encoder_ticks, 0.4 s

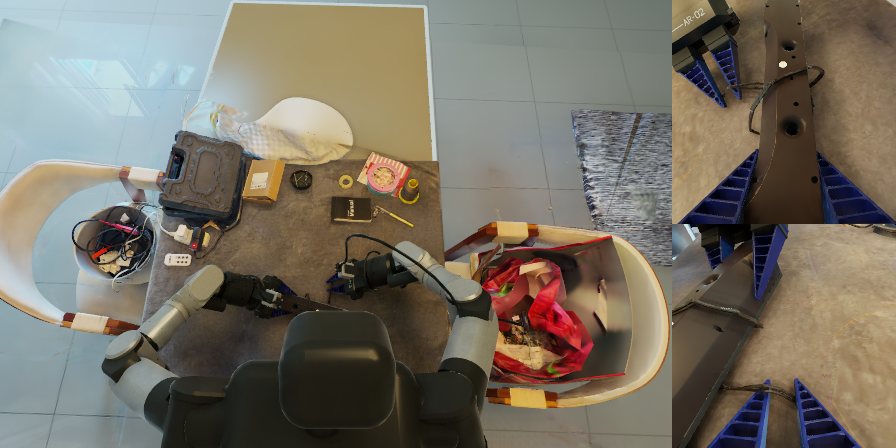R joints -59 -36 87 -53 23 -48 -23, 350 -5 14, -10 85 -52, 99 6 -9, 25. L joints -27 51 -44 -80 -68 -57 24, 293 107 33, -10 -79 -60, -94 28 -21, 52. Camera 37 -23 1312, 37 0 -93, -1 -100 0
1382,1638,3033,1451,2308,1505,1788,25,1737,2627,1548,1136,1274,1396,2316,52

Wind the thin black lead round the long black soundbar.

1379,1615,3033,1423,2309,1507,1795,35,1732,2625,1548,1141,1275,1394,2314,76
